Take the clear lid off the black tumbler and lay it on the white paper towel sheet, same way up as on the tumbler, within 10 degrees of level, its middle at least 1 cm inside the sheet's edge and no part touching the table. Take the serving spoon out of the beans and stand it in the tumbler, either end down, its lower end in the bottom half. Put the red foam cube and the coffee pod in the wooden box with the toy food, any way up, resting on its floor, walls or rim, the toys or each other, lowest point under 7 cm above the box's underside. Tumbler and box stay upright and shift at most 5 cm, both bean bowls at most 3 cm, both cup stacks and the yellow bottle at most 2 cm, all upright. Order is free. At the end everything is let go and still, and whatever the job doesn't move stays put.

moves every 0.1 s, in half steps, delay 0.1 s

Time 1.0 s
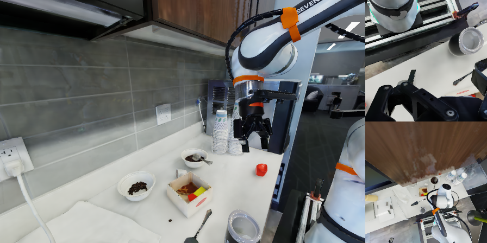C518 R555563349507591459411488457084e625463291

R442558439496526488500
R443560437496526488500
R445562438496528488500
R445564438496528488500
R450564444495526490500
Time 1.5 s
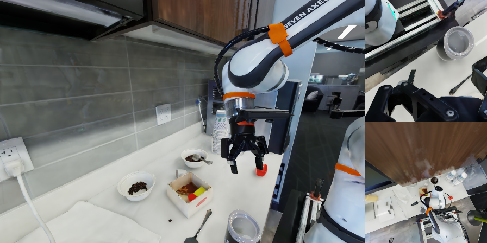C518 R545574338506589456405493471084e621460295

R458558451495524490500
R464550460495520490500
R468542468495518492500
R472534473497514493500
R477528476498514496500
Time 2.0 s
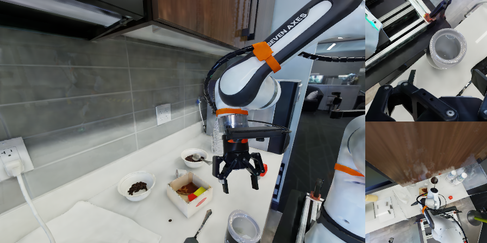C518 R538584330506588452402497483084e614458301

R481518481498510496500
R484516485499510497500
R485514486499508497500
R484516485499510497500
R485516483499510497500
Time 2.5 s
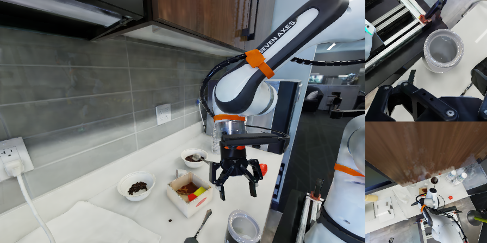C518 R536587328505587450401498486084e610457304

R485518483499510497500
R488514485499508497500
R490510489501506498500
R493506493
R493502493
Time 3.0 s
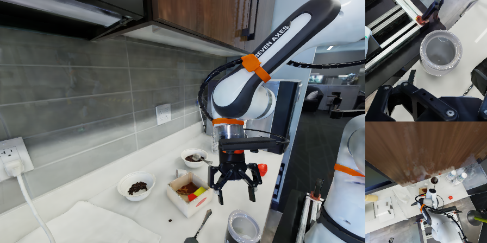C518 R535589326505586450401499488084e608456305

R493502493
R493502493
R494502494
R498500496
hold
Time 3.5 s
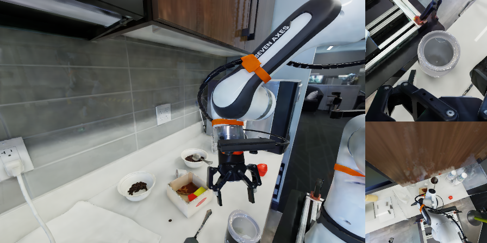C518 R534590326504587450401499490084e608456305

hold
hold
hold
R503518495
R506538490
R508536488
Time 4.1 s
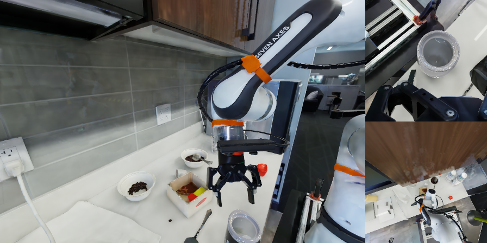C518 R534591325504587450400499491084e608456305

R508532477
R505522470
R502516471
R501510472
R502504475
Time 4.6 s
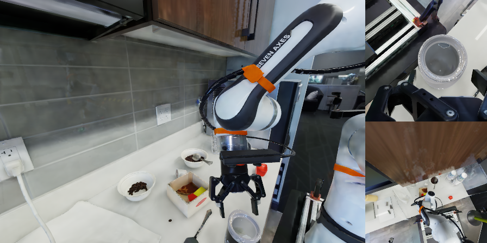C518 R535596320504587450400500491084e607456306

R502502478
R501500479
R503498481
R503496481
R503496481
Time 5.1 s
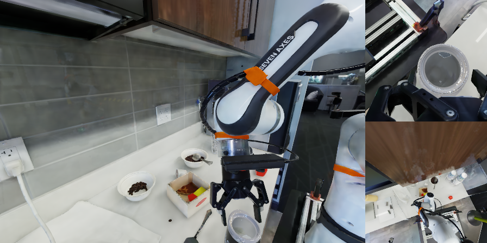C518 R535596316505586450400500490084e607456306

R503496488
R503496492
R502494497
R501494498
R500494500
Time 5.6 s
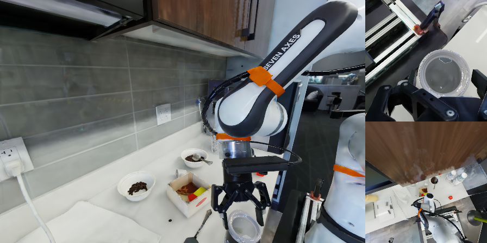C518 R536596315505586450400500490084e608456305

R501496498
R501496498
hold
hold
hold
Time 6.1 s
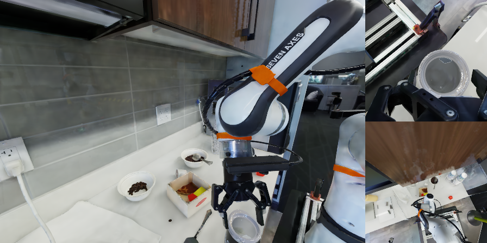C518 R536596315504587450400499490084e609457304

hold
hold
hold
hold
R500500500498500499476
R500498500498500499476
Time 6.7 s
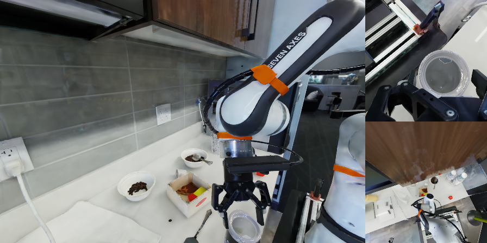C518 R536596315504587451400499490083e610457304

R500498500498500499479
R501498498498500499480
R501472498498500499480
R500446500498500499480
R471442505500504500490
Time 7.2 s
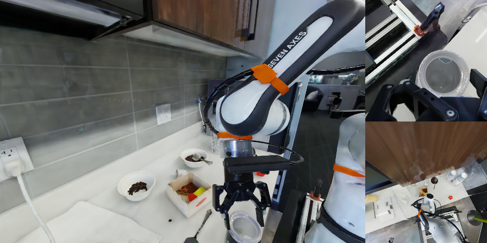C518 R536595314504586450400500490080e610457304

R441446517502508501490
R421466523503510499490
R408484522502510497490
R402498520500508496490
R392510521500510496490
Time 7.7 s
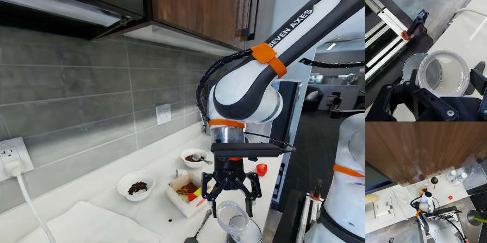C518 R526587315500587450400498496080e611457303

R386516522498510496490
R384520521497510498490
R382522521497512498490
R380522520498512499490
R380522520498512499490
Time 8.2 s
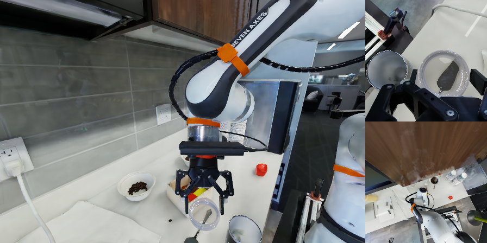C518 R507587317498587451400499503080e596456312

R381522519498512499490
R380524520498512499490
R382526521498512499490
R381528523498512499490
R382530524500512500490
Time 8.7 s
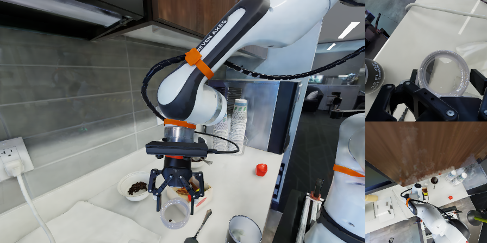C518 R488588319494586450401499511080e582458320

R384532525501510498490
R383534527501510498490
R385536528502510497490
R383538530502510497490
R385542531504510498490
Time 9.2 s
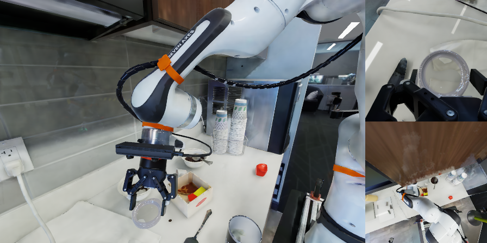C518 R470590320490586450402500519080e570463327

R384546532503510499490
R386548534503510499490
R386552536504510498490
R387554539504512498490
R389558540504512498490
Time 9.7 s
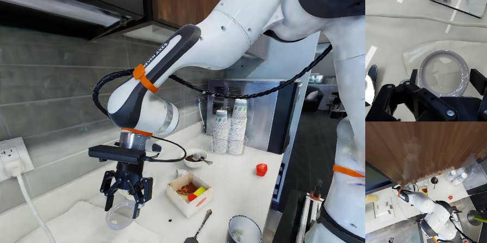C518 R451593321486585450403500526080e558471332

R389562540504512498490
R390564541506512499490
R390566541506510499490
R391570540506510499490
R391572540506512499490
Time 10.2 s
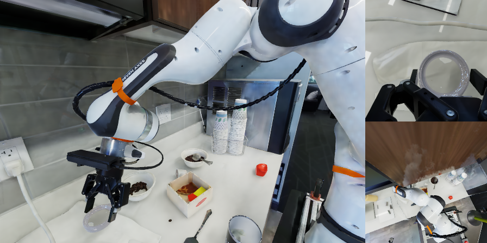C518 R434599324483585450406500533080e546481335

R400578541506512499490
R411580538507510497490
R426576538508508498490
R444576535508508498490
R458570532507506500490
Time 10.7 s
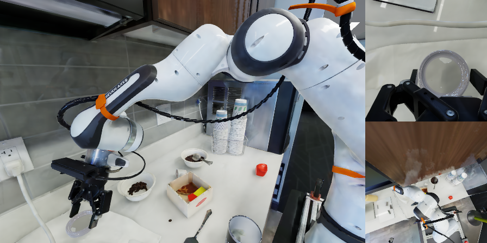C518 R421606325480585451408501539080e537492337

R471564531507504500490
R479558532507502500490
R485554531507502500490
R489552531508502498490
R492552528508502498490
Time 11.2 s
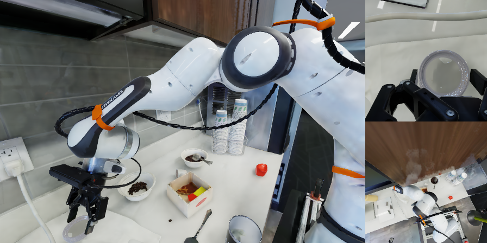C518 R418612326479585451409501541080e534498337

R492552528508500498490
R493552526507500500490
R493548529507500500490
R493542529507500500490
R493536529507500500490
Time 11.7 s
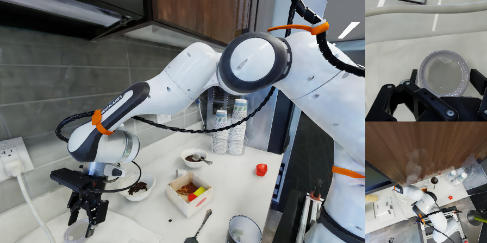C518 R418615326479585451409502541080e533499338

R494534527509500501490
R494532527509500501490
R495532526507498500490
R498530522507498500490
R496522517
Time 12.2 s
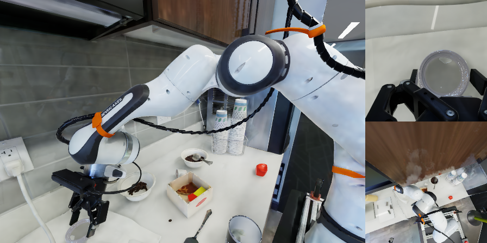C518 R418617328479586453409501542080e532500338

R496512509
R498502503
hold
hold
hold
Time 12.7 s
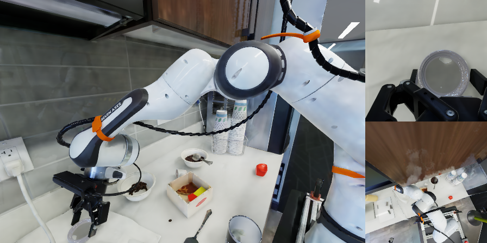C518 R417619329479587455409500541080e531502338

hold
R503500499500500500514
hold
R503480499
R503460499
R516438508504494498500
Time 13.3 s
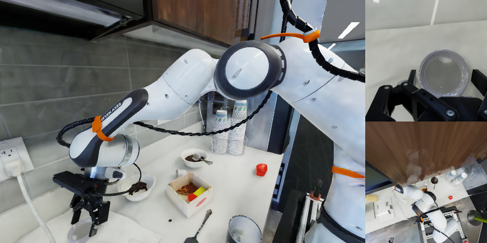C518 R416618330479587455409499541084e532501338

R533420519508488495500
R559422531510482492500
R580430542511482490500
R598448547512480489500
R611462550511480490500
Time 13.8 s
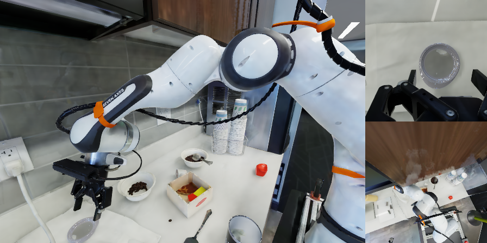C518 R421608337483590460406498534084e535495337

R616470549511480490500
R618474550510480492500
R619474548510480492500
R617474547509480494500
R618474545509480494500
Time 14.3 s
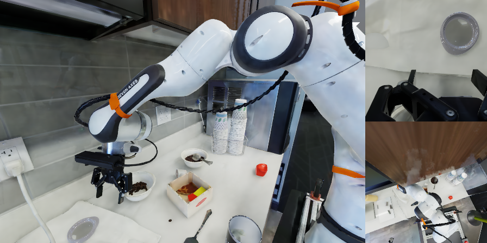C518 R434607348490594466403498525084e541488338

R617474544509482494500
R616474546509482494500
R614472545510482495500
R613472546509480497500
R611470545509480497500
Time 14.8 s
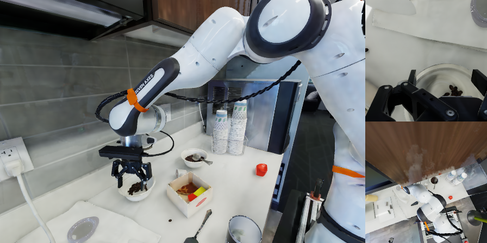C518 R449605359496596473401499514084e548480338

R606470549510482499500
R602472552510482499500
R600472552510482499500
R599474554512482500500
R596476554512480500500
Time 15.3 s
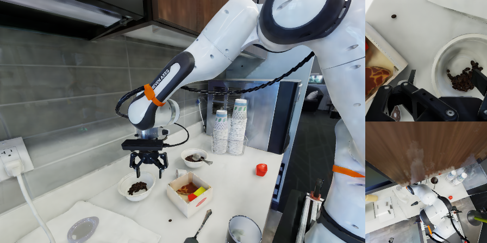C518 R464602372500598480400500504084e555474338

R594478553511480502500
R592480552511480502500
R593482555511480502500
R591482554511480502500
R590486553511480502500
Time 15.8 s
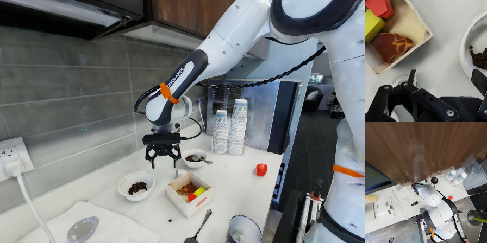C518 R477601385501599488400500493084e561470339

R582490546511482502500
R569492530508486503500
R559498519506486502500
R551502514506486502500
R546504510506486502500
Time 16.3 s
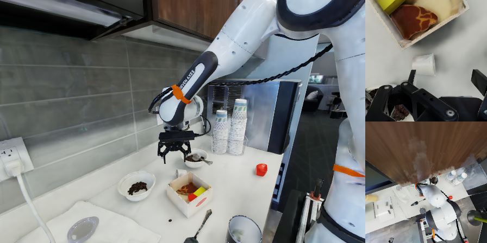C518 R488602396501600496401501484084e565468340

R542504508503488502500
R540502504503490502500
R536500504503492502500
R532502499503492502500
R528504494502492501500
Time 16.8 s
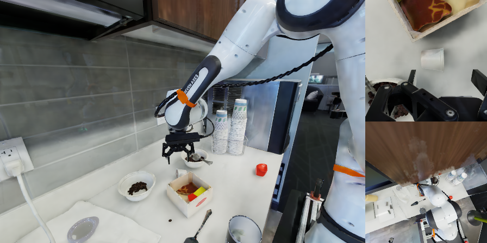C518 R491604399501600499402500480084e566468340

R524508492502492501500
R522506492502494501500
R522504492
R519500493
R519498493
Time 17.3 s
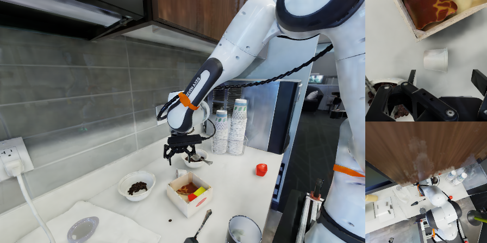C518 R493606399500600500403500478084e566468340

R516496494
R516496494
R516496494
R512494493
R507492493
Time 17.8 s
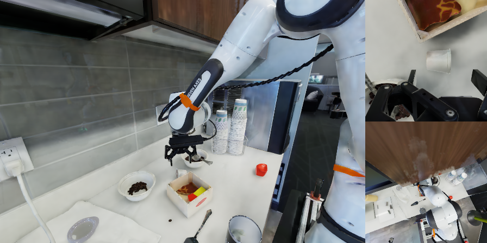C518 R494606399500600500403500477084e566468340

R502492494
R499494494
hold
hold
hold
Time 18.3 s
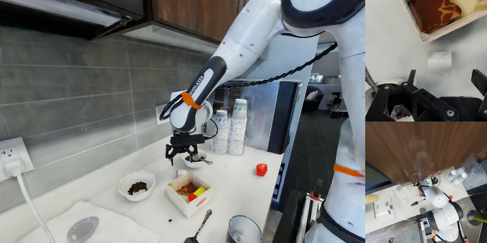C518 R495605398500600500403500476084e567467340

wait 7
R498524503
R496542502
R495554504
R494548506
R492544505
R491536506
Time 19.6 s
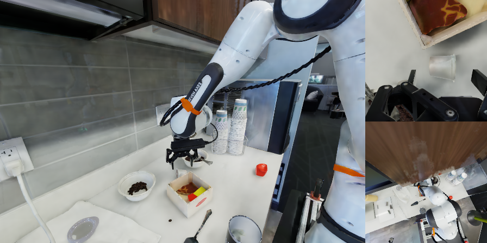C518 R495612398501600500403501476084e565469341

R491530506
R490528508
R490526508
R488526507
R488526507
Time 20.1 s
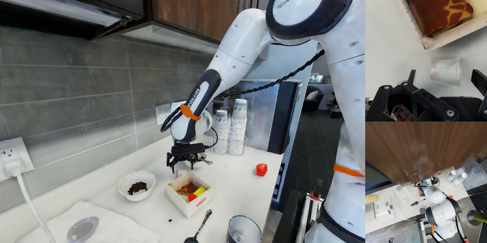C518 R496616398501600500403501476084e562471343

R488524507
R488518507
R488512507
R487508509
R487506509
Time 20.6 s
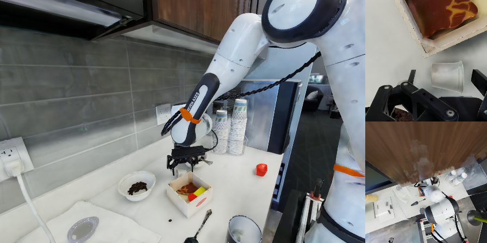C518 R496618398501600500403501476084e561472344

R488504507
R492504505
R494504501
hold
hold
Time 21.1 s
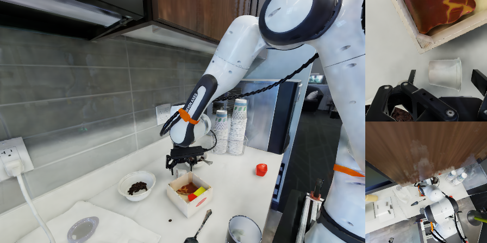C518 R494619399500600500403500477084e560473345

hold
hold
hold
R501498498500500500460
R501498498500500500460
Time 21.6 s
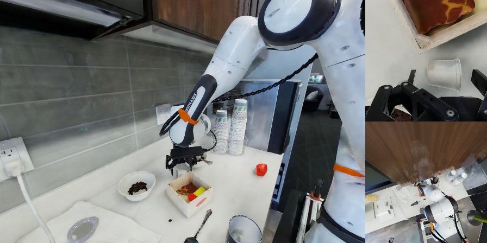C518 R494619399500600500403500476081e560474345

R501500498500500500460
R501500498500500500460
R501500498500500500460
R501502498500500500460
R501502498500500500460
